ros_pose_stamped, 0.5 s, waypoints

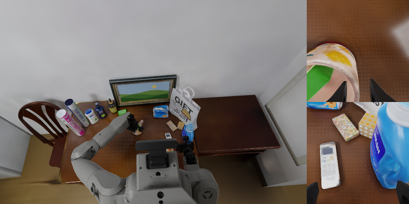R 359 -239 177, 78 1 -63, 0 -100 -2, 89. L 525 156 109, -15 -11 -98, -82 56 6, 26. Camera -86 16 1476, 55 -3 -83, -8 -100 -2
right_pose: {position: {x: 0.3586, y: -0.2394, z: 0.1772}, orientation: {x: -0.903, y: 0.006, z: -0.430, w: 0.010}}
right_gripper: {position: 0.0891}
left_pose: {position: {x: 0.5255, y: 0.1562, z: 0.1093}, orientation: {x: 0.468, y: -0.879, z: 0.014, w: 0.094}}
left_gripper: {position: 0.0261}

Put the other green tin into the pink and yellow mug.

left_pose: {position: {x: 0.6082, y: 0.1692, z: 0.1875}, orientation: {x: 0.573, y: -0.819, z: 0.029, w: 0.025}}
left_gripper: {position: 0.0532}
